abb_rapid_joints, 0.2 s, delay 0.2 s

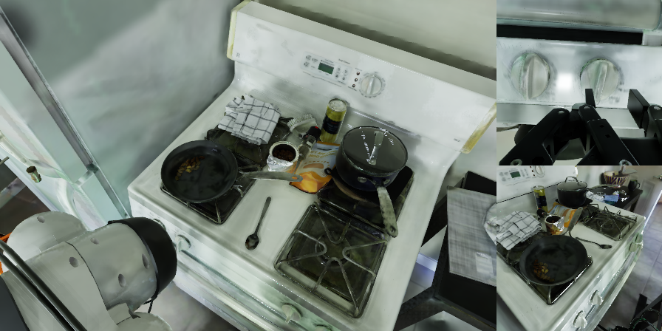R joints 41 37 38 -135 -105 85 159, 320 414 -48, 97 -6 -22, 5 100 -4, 40. Camera 151 -12 797, 52 28 -81, 48 -88 1
MoveAbsJ [40.8,37.3,37.8,-135.2,-105.5,84.6,158.6], vmax, fine, tool0;
g_MoveTo 40.2;

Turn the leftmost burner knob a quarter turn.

MoveAbsJ [40.1,37.1,36.4,-135.3,-107.0,85.9,158.5], vmax, fine, tool0;
g_MoveTo 40.4;
